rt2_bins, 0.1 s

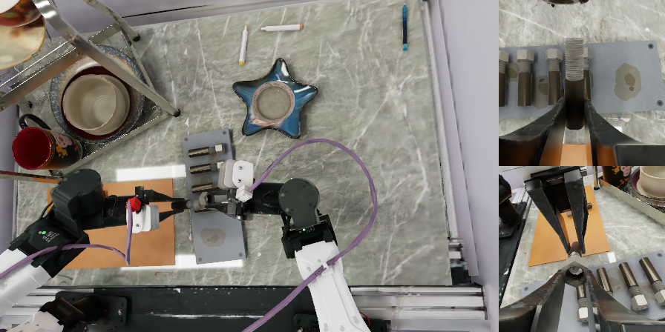R 292 -40 169, 2 100 -1, 98 -2 -18, 25. L 274 47 112, 10 -87 -48, -99 -11 -1, 20. Camera 304 -194 707, 10 15 -98, 3 -99 -14

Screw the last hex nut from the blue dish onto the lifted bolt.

0 128 128 128 128 128 128 255 128 128 128 128 128 128 255
